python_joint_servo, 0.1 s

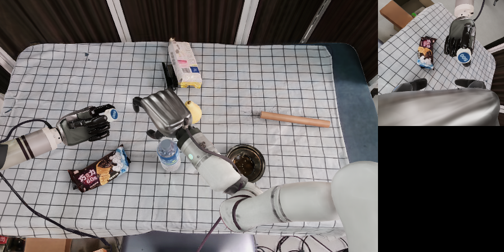R joints 88 -78 10 -101 -28 63 -25, 469 68 292, 3 68 -73, 77 45 45, 49, tips -14 88 126, -26 130 143, -27 81 82, -41 82 70, -57 80 61. L joints -39 -78 -37 -50 -12 -47 -9, 485 153 294, -1 -91 42, 70 -31 -64, 29, tips -16 90 118, -4 116 146, 9 80 89, 27 80 84, 43 78 76. Camera 209 -42 856, 40 0 -92, -2 -100 -1
right.servo_j([1.540, -1.362, 0.169, -1.754, -0.490, 1.099, -0.439])
right.gripper.move(0.049)
right.move_thumb(-0.014, 0.088, 0.126)
right.move_index(-0.026, 0.130, 0.143)
right.move_middle(-0.027, 0.081, 0.082)
right.move_ring(-0.041, 0.082, 0.070)
right.move_little(-0.057, 0.080, 0.061)
left.servo_j([-0.686, -1.361, -0.649, -0.881, -0.207, -0.820, -0.152])
left.gripper.move(0.029)
left.move_thumb(-0.016, 0.090, 0.118)
left.move_index(-0.004, 0.116, 0.146)
left.move_middle(0.009, 0.080, 0.089)
left.move_ring(0.027, 0.080, 0.084)
left.move_little(0.043, 0.078, 0.076)

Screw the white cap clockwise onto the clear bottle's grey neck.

right.servo_j([1.405, -1.495, 0.209, -1.584, -0.777, 1.152, -0.217])
right.gripper.move(0.056)
right.move_thumb(-0.014, 0.089, 0.125)
right.move_index(-0.026, 0.129, 0.143)
left.gripper.move(0.000)
